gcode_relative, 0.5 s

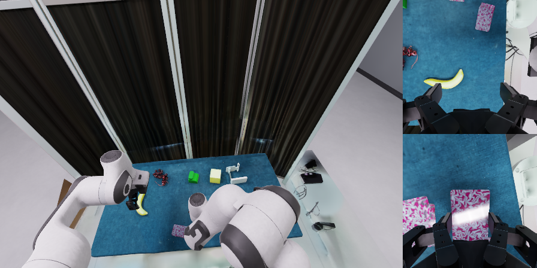R 269 -33 47, -3 0 -100, -97 26 3, 52. L 330 246 312, -1 -1 -100, -100 2 1, 85. Camera -46 -65 1108, 70 -1 -71, -4 -100 -4

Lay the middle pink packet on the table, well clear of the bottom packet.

T1 G91 G1 X0.4 Y-50.3 Z-9.5 A0.0 B0.0 C0.0 S36.9
